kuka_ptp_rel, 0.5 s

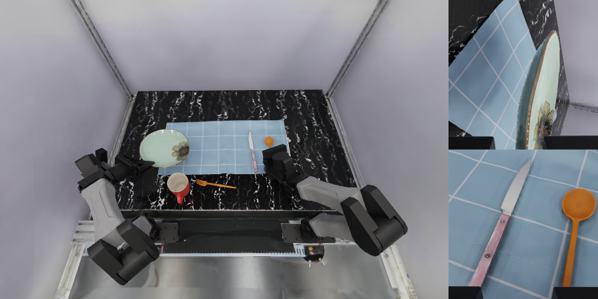R joints 29 74 21 13 7 6, 271 -175 15, 73 26 -64, 34 -94 1, 15. L joints 41 56 38 -43 55 -31, 225 299 162, 75 -44 -50, 40 -30 87, 6. Camera -116 9 853, 51 1 -86, 0 -100 -1

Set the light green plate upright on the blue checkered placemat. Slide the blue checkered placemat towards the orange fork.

R: PTP_REL {A1 1.29, A2 -9.85, A3 3.41, A4 -7.74, A5 -3.64, A6 -2.50}
R: GRIP(24.0)
L: PTP_REL {A1 -29.60, A2 17.98, A3 7.42, A4 20.66, A5 -7.79, A6 -13.99}
L: GRIP(0.0)
